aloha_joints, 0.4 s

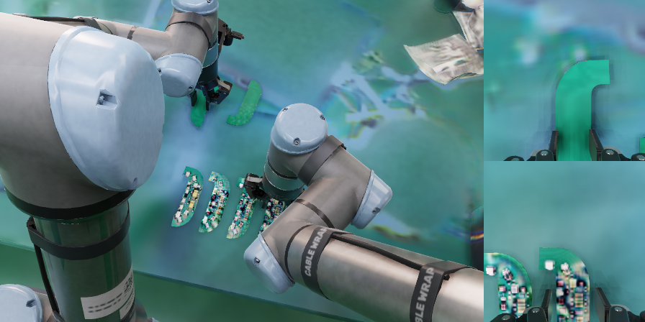R joints -33 -99 -133 -39 90 61, 334 -36 16, 0 0 -100, -7 -100 0, 44. L joints -90 -113 -112 -45 90 7, 541 171 17, 0 0 -100, -12 -99 0, 32. Camera -2 3 861, 44 5 -89, 20 -98 4
[-1.574, -1.970, -1.960, -0.786, 1.574, 0.114, 0.37, -0.577, -1.728, -2.319, -0.674, 1.571, 1.063, 0.51]

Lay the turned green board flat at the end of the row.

[-1.455, -1.849, -1.890, -1.196, 1.190, 0.357, 0.20, -0.723, -1.489, -2.489, -0.340, 1.721, 1.060, 0.50]
